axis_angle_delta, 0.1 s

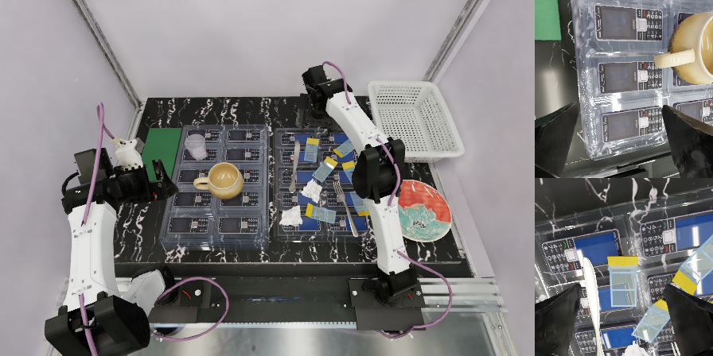R 520 -142 115, 49 -9 -87, -18 -98 0, 83. L 242 316 180, 65 -27 -71, -4 -95 32, 84. Camera -122 9 856, 51 2 -86, 1 -100 -2

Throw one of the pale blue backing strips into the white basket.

right position: 0.7 0.0 -3.5; rotation: 0.06 -0.17 0.98 0.4; gripper: 7.5
